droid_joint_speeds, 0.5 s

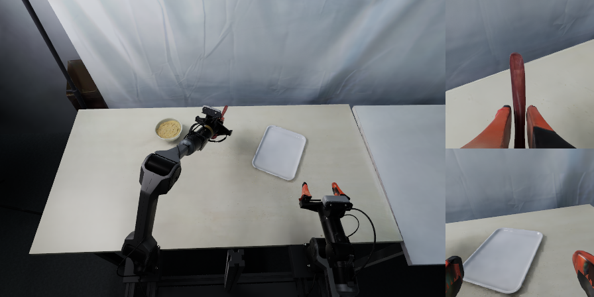R joints -1 1 -1 2 15 5, 183 -295 212, 99 -1 -15, -3 -100 -9, 100. L joints -27 127 -83 11 -14 -10, 548 36 126, 81 -40 -43, -46 -89 -3, 10. Camera -182 48 1021, 54 -2 -84, -2 -100 1

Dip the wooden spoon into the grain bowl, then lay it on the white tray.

[0.00, 0.00, 0.00, 0.00, 0.00, 0.00, 0.00, -0.19, 0.08, -0.16, 0.13, 0.17, -0.15, 1.00]
